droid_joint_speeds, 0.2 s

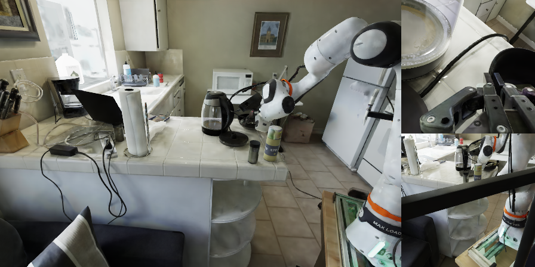R joints -25 16 -6 -117 -159 170 -38, 595 -341 639, 67 -51 -54, -39 -86 32, 8. Camera 294 680 1045, 45 -79 -42, -87 -50 1

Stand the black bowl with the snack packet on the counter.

[0.00, 0.00, 0.00, 0.00, 0.01, 0.00, -0.01, 1.00]
